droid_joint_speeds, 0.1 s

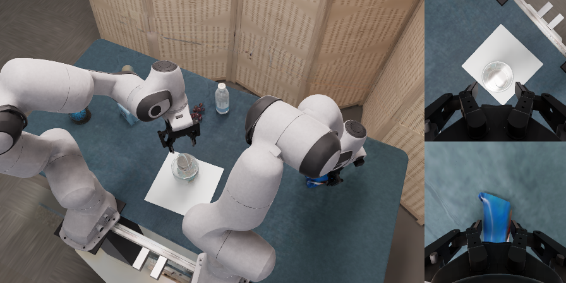R joints -9 24 -14 -133 15 156 -30, 468 -467 16, 0 0 -100, -77 -64 0, 50. L joints -35 -25 2 -160 -16 131 66, 270 27 193, -15 -17 -97, -73 69 -1, 65. Camera -245 -315 1249, 47 21 -86, 42 -91 0

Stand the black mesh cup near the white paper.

[0.15, -0.46, -0.17, -0.07, -0.30, -0.37, 0.26, 0.88, 0.34, -0.01, 0.52, -0.05, 0.20, -0.26, 0.74, 0.00]
